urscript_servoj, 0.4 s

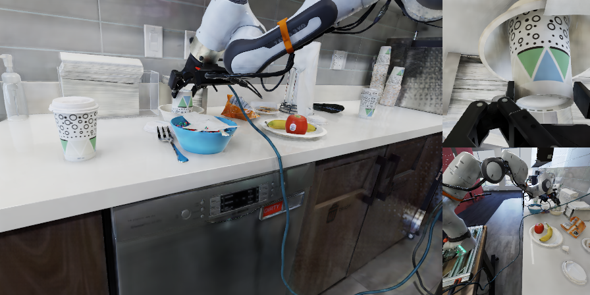R joints 9 49 3 -70 -35 152 48, 880 139 103, 61 -14 -78, 21 98 -1, 66. Camera 254 735 247, 56 -75 -35, -78 -62 9
servoj([0.1552, 0.8575, 0.0440, -1.2203, -0.6173, 2.6501, 0.8377])
rq_move(64)

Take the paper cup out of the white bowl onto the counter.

servoj([0.1672, 0.9084, 0.0250, -1.1717, -0.6223, 2.6713, 0.8602])
rq_move(65)
